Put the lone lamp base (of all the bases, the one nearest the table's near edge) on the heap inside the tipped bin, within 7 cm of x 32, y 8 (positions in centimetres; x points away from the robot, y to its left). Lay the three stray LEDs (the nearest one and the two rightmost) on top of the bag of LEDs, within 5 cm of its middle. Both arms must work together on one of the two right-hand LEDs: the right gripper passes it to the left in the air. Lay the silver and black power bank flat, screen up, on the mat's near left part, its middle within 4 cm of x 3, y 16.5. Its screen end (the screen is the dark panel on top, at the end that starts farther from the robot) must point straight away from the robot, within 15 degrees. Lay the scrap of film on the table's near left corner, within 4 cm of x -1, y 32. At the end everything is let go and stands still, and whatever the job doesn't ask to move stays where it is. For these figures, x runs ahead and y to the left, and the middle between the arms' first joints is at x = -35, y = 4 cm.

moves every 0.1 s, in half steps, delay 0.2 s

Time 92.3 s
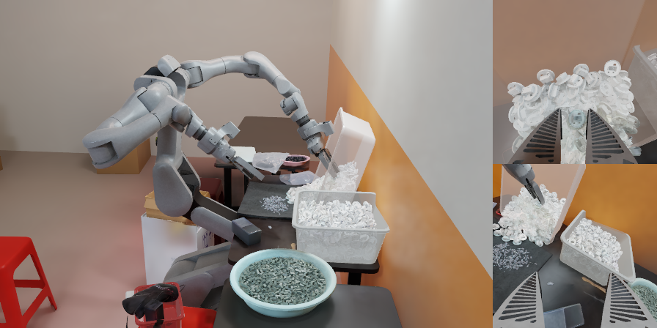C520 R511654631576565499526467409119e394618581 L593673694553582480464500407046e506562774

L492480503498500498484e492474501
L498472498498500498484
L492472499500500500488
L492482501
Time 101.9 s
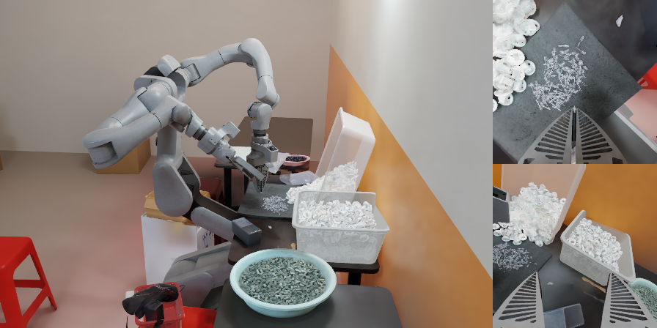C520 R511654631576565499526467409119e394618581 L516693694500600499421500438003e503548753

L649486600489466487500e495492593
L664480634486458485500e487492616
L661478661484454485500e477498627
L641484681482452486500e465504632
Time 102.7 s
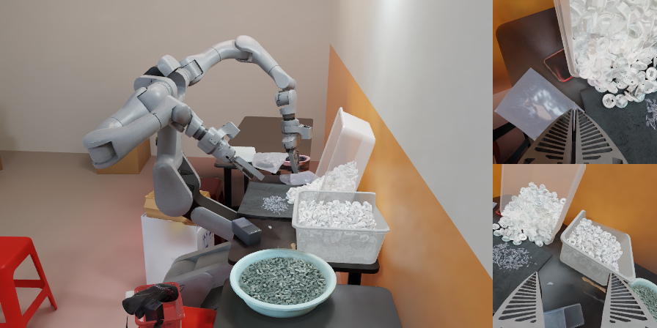C520 R511654631576565499526467409119e394618581 L561691754518598487463494407003e494550791

L511508571494484497500e474514543
L507502529496494498500e488506519
L509498509
L504500504
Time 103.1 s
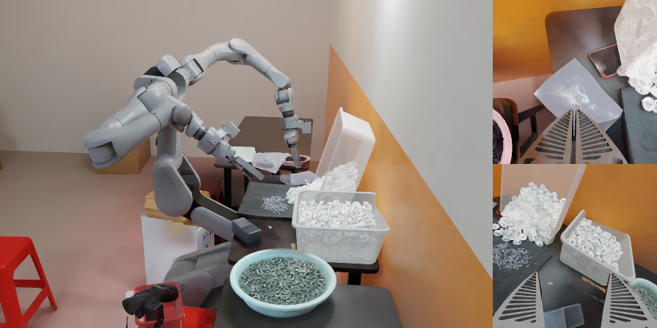C520 R511654631576565499526467409119e394618581 L563693766520597484472490405003e489553800

L502500504
L502500504
L504500504
hold
hold
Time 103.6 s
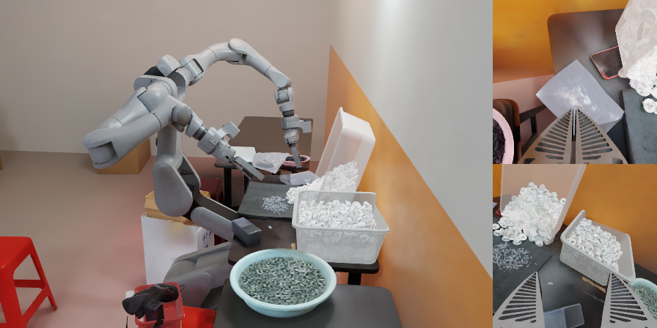C520 R511654631576565499526467409119e394618581 L563692766520597484472490405003e489553801

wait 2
L500510500
L500520500
L500516500
L502516500
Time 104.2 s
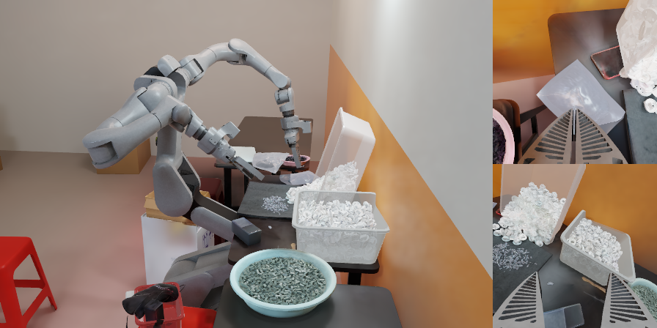C520 R511654631576565499526467409119e394618581 L563694766520597485472491405003e490554800

L502516498
L502516498
L502512498
L502510500
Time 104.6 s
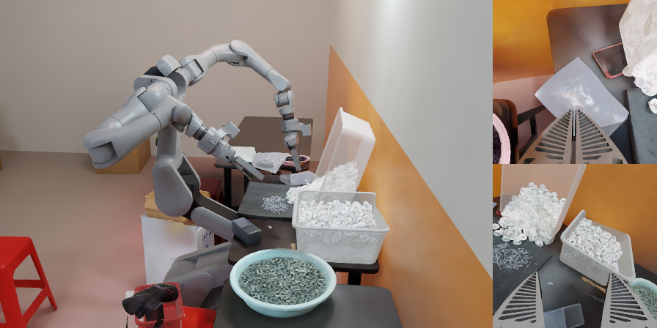C520 R511654631576565499526467409119e394618581 L563697766520597485472491405003e491555800

L502508500500500498516
L502506500500500498516
L498504498500500500511
hold
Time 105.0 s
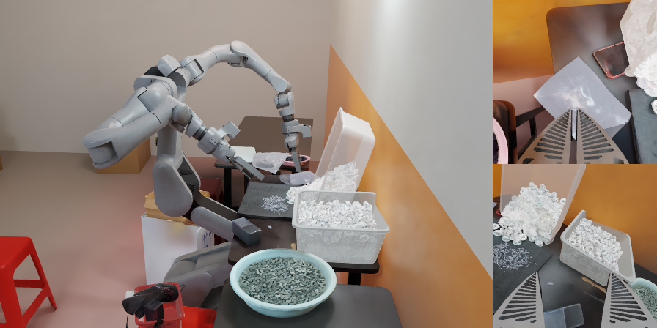C520 R511654631576565499526467409119e394618581 L564698766521597484471491405017e491556800

L498492500
L498480500
L498482500
L498480498
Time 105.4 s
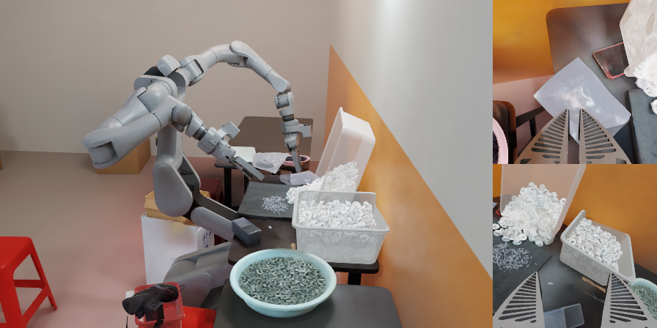C520 R511654631576565499526467409119e394618581 L564696766521597485471491405018e490555800

L496476498
L496484498
L496494498
L494500499
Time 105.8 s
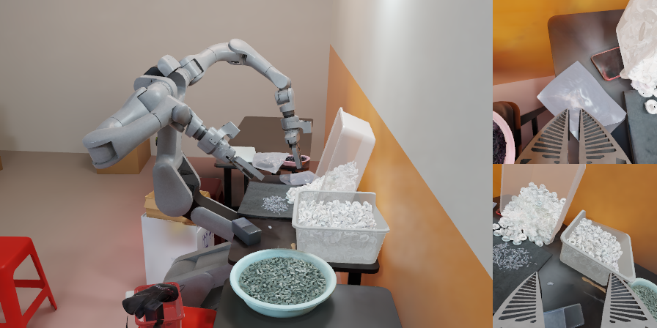C520 R511654631576565499526467409119e394618581 L564692766521596485471491405018e489553800

L494502501
L494502501
L494502499
L496500498
hold
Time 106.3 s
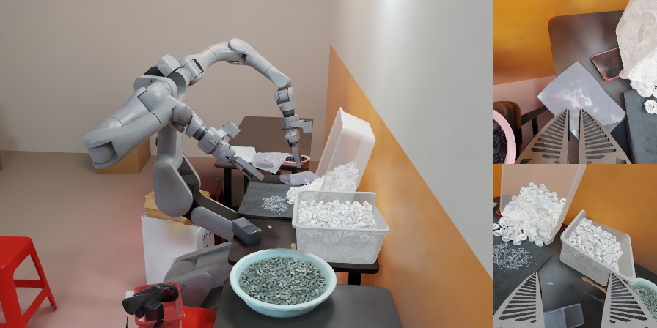C520 R511654631576565499526467409119e394618581 L564692766521597485471491405018e489553801

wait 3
R500500502e502502500
R505502508502498500500e506506501
R508506517506496501500e510510501
R514506521508496501500e518516502
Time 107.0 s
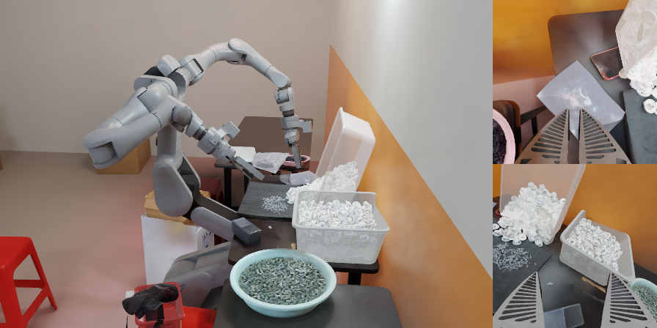C520 R511654632576565499527468409119e395619581 L564692766521597485471491405018e489553801

R519508528510494501500e526520501
R524506536512492501500e532524503
R528506543512490503500e540524502
R533504549514488503500e550524501
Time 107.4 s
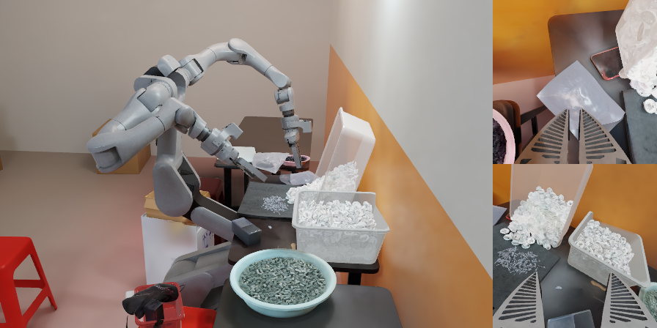C520 R514657639574567508532476408119e399623581 L564692766521597485471491405018e489553801

R532502557514486503500e553526503
R534500559514484503500e557526504
R534496563514482503500e563522504
R534496563512482503500e567516503
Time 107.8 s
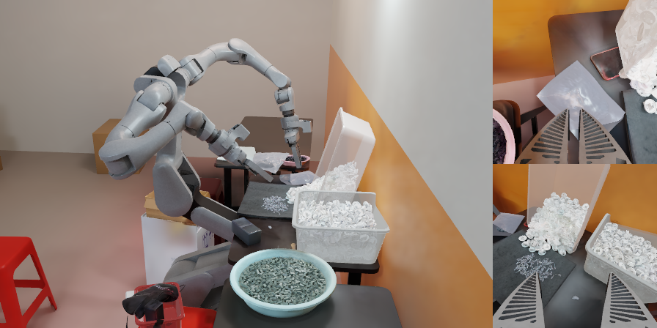C520 R518659651570568524542488410119e408628582 L564692766521597485471491405018e489553801

R533496567513480505500e573512503
R531494565511480505500e577506502
R530492561509480505500e577500502
R526494558507478505500e578492500
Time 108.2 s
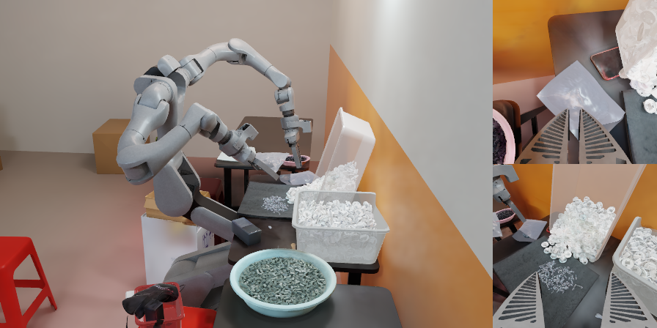C520 R523662668559569542557502418119e423631583 L564692766521597485471491405018e489553801

R525492550505478508500e576486500
R519496544503480508500e578478500
R520492536501480508500e574472499
R515496527497482510500e572466499
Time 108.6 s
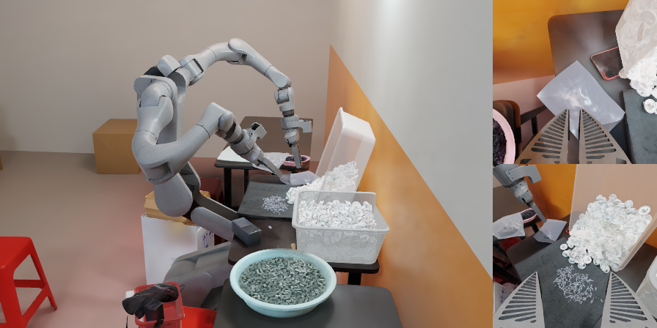C520 R524664680545571554569511428119e438629584 L564692766521597485471491405018e489553801

R520494514495484509500e568460497
R515494507495486509500e558456496
R516496494493488509500e552452495
R515496486493490509500e548450495
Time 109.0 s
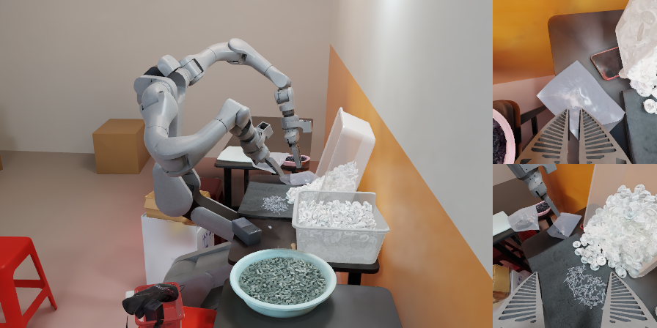C520 R523666685530577557576517437119e450622583 L564692766521597485471491405018e489553801

R518492478493492509500e542448496
R515494472491494511500e538448496
R517490468491498509500e532446495
R519486464493500507500e523448494
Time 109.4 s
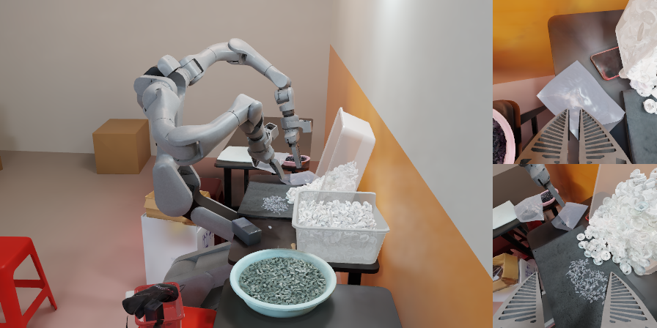C520 R524668681519582554577522440119e457613582 L564692766521597485471491405018e489553801

R514486462493500507500e518452494
R514488460493502507500e516456496
R515486464493502507500e514458497
R513488465494502505500e510464497
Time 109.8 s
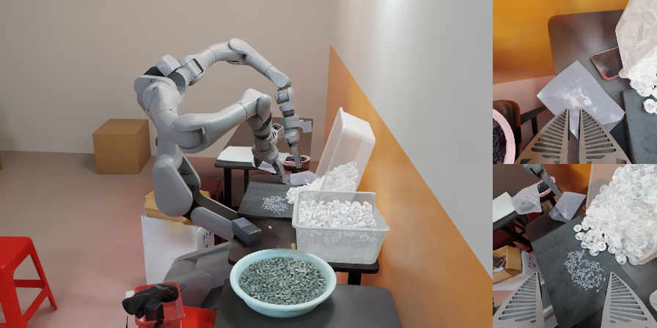C520 R524668675513585551576524440119e461605582 L564692766521597485471491405018e489553801

R513486471494502503500e506470495
R508492475496502504500e504476498
R504490483498502502500e502482498
R505494487e500490498
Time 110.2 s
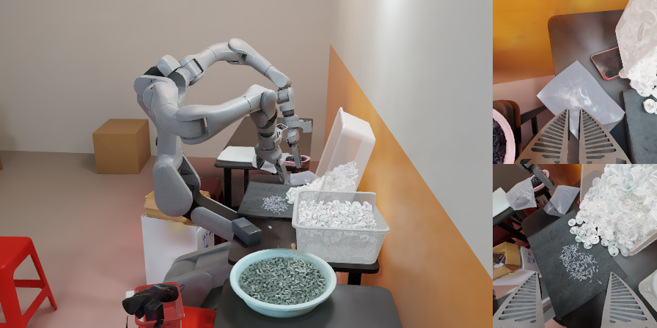C520 R526666670510587548574525438119e462599581 L564692766521597485471491405018e489553801

R501498492e500494500
R500502496
hold
hold
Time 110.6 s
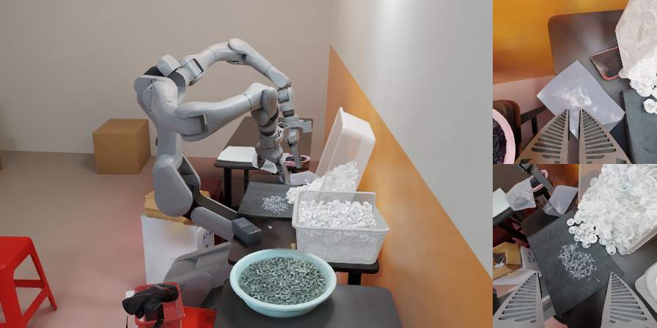C520 R526665669511587548574525437119e462598581 L564692766521597485471491405018e489553801

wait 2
R500504504498498500500e506498503
R504512516498494500500e519498510
R509524533496486498500e534496521
R511536549492476497500e549492531
R510544555489468493500e560486540
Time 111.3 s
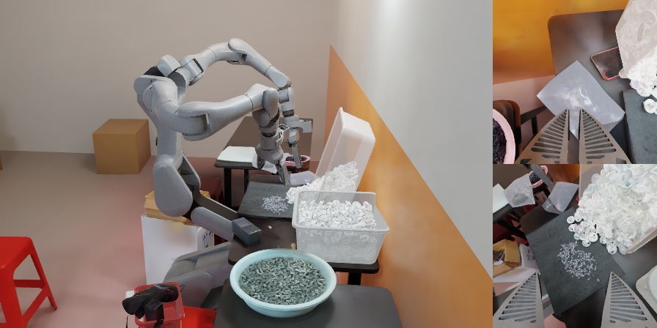C520 R526671671507589545578523442119e467597584 L564692766521597485471491405018e489553801

R507552554485462491500e563478546
R506558542479458492500e566470554
R508558523473454491500e566460560
R508558501469450489500e560454560
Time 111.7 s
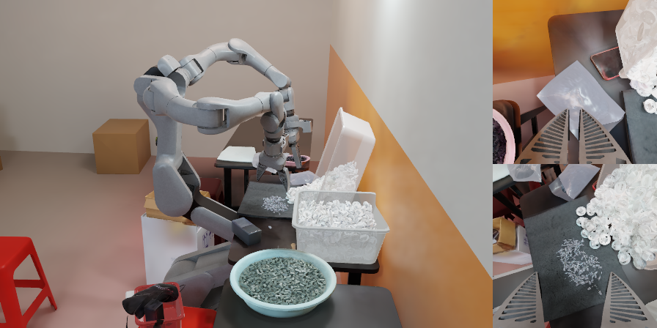C520 R527683678500594535590515459119e477594591 L564692766521597485471491405018e489553801

R512552477465450489500e552448559
R520542456463454490500e544446556
R526528441463458490500e533448551
R528516439467464491500e524456542
